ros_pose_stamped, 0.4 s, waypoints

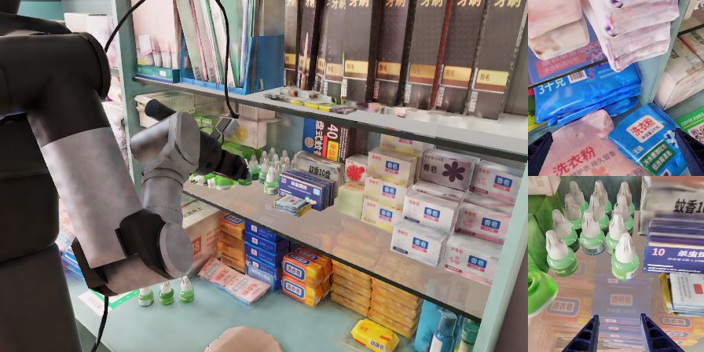R 437 -152 364, 86 10 -50, 11 -99 0, 35. L 242 414 381, 75 -31 -59, -38 -92 0, 103. Camera -227 -765 749, 71 59 -39, 64 -77 1
right_pose: {position: {x: 0.4368, y: -0.1516, z: 0.3639}, orientation: {x: -0.864, y: -0.048, z: -0.500, w: 0.029}}
right_gripper: {position: 0.0354}
left_pose: {position: {x: 0.2424, y: 0.4138, z: 0.3812}, orientation: {x: 0.874, y: -0.174, z: 0.445, w: 0.089}}
left_gripper: {position: 0.1034}

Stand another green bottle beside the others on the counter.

right_pose: {position: {x: 0.5115, y: -0.1477, z: 0.3610}, orientation: {x: -0.865, y: 0.017, z: -0.502, w: -0.008}}
right_gripper: {position: 0.0350}
